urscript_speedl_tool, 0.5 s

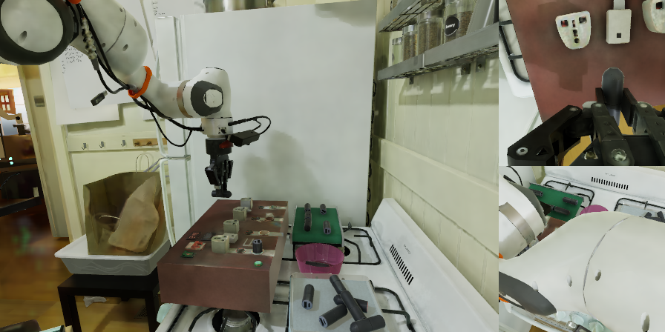R -92 247 853, 0 100 0, -37 0 -93, 20. Camera 420, -1 20 98, 100 4 0

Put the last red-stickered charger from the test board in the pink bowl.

speedl(in_tool([0.096, 0.022, -0.043, 0.00, 0.00, 0.00]), a=5)
rq_move(253)
